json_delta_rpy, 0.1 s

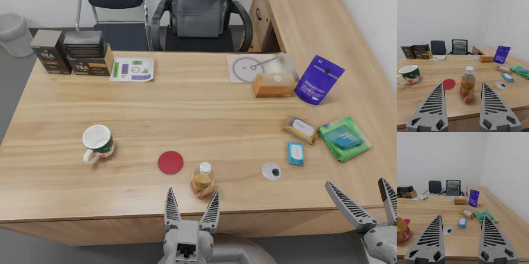R 341 -265 246, 94 -1 -35, 0 -100 3, 119. L 357 113 162, 88 -13 -45, -13 -99 5, 110. Camera 183 145 773, 51 -8 -86, -6 -100 6

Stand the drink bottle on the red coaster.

{"left": {"position": {"x": 0.8, "y": -3.0, "z": -1.6}, "rotation": {"roll": 0.5, "pitch": 0.1, "yaw": -0.1}}}
